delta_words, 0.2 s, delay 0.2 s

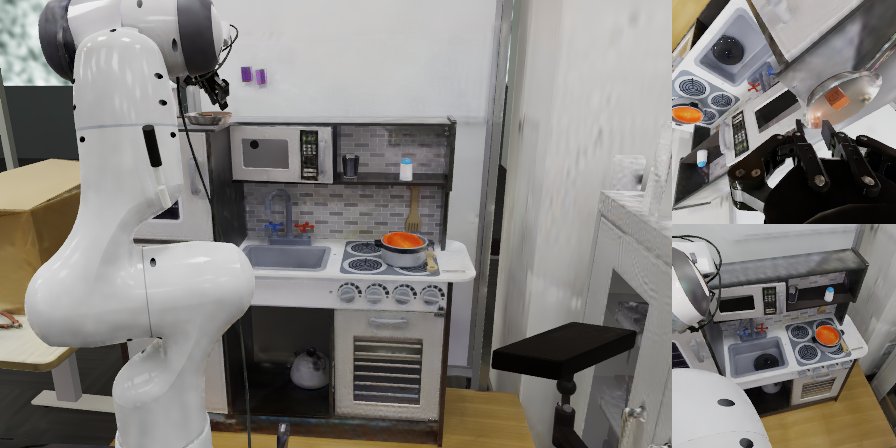R -289 110 1342, 15 78 61, -72 -33 61, 29. Camera 537, 0 30 95, 100 0 0

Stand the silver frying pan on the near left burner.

R right 6 down 32 away 20 tipaway 0 close 1
